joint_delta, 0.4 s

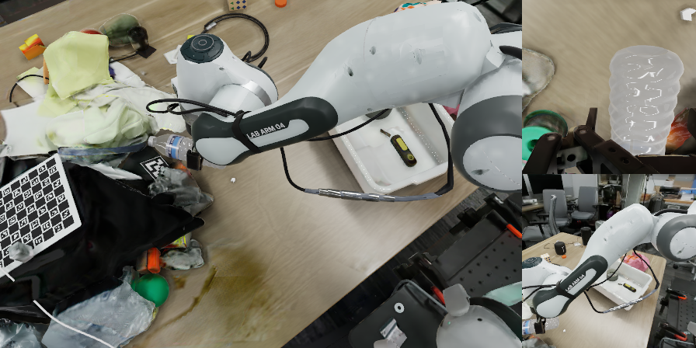R joints 21 68 10 -63 -10 138 -11, 690 376 34, 7 10 -99, -68 73 2, 82. Camera 245 499 794, 38 -25 -89, -55 -84 0

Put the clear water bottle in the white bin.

R509532495543496501502499
